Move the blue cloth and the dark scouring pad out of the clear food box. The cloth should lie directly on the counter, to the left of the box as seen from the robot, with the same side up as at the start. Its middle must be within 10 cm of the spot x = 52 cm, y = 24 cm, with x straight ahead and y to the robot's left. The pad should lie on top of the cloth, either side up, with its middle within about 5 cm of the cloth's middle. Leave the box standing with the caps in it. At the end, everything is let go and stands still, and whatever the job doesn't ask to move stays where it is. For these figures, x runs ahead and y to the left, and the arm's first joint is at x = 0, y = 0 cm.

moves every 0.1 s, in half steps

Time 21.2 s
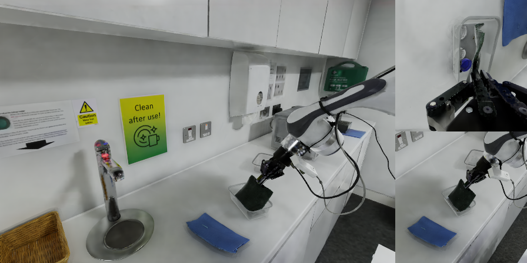C518 R562609419441581500423444470007e652502329

R504492491
R504492491
R505492493
R503494495
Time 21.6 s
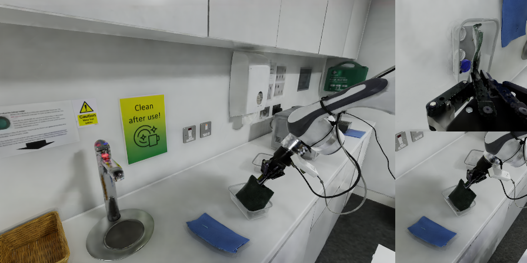C518 R563609418441581499423444471007e653502329

R504496497
hold
hold
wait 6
R497478496507498493493
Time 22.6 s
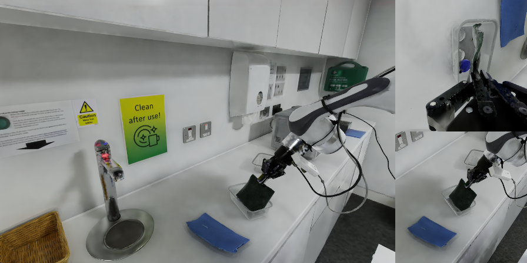C518 R563608418441581499423444471007e654502328

R495454497511496486493
R487414494519494474493
R478380494524494469493
R469378486528492466493
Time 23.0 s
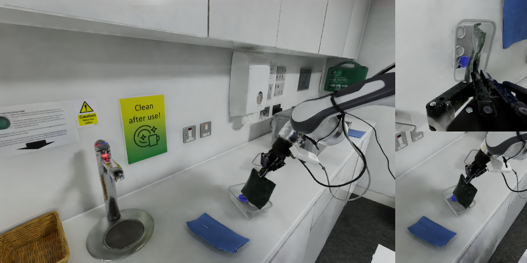C518 R562598417454589504417458463007e657502323

R463392479528492464493
R458426472527492462493
R453452466527492460493
R442476462526492458493
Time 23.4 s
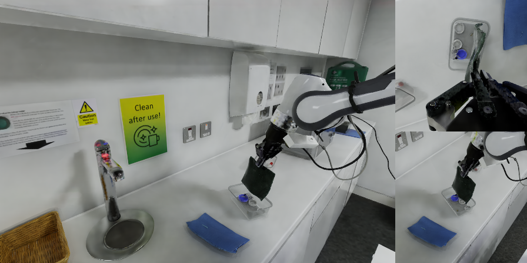C518 R558586412472594517413482454007e657503317

R435488458526490456493
R426496455526490456493
R420500455526490456493
R415506453526490458493
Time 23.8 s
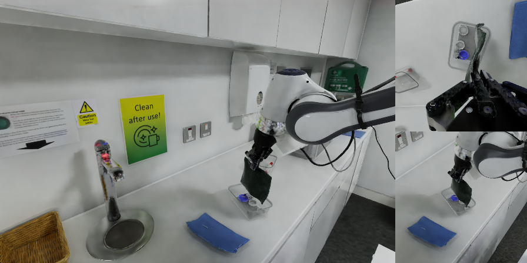C518 R551584404493595531414510449007e652502315

R412510454526488458493
R412518454525488459493
R409522453523488459493
R405534449521488459493
